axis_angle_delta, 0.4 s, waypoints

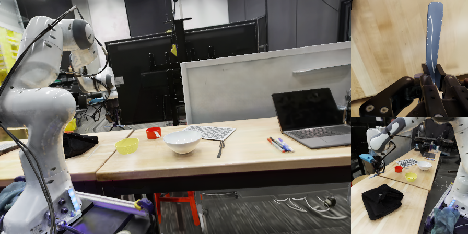R 624 226 78, -1 1 -100, 100 1 -1, 15. Camera -378 -590 367, 90 37 -23, 35 -93 -12

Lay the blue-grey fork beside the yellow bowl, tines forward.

position: -5.2 -2.5 1.7; rotation: -0.02 -0.02 1.00 20.2; gripper: 0.0
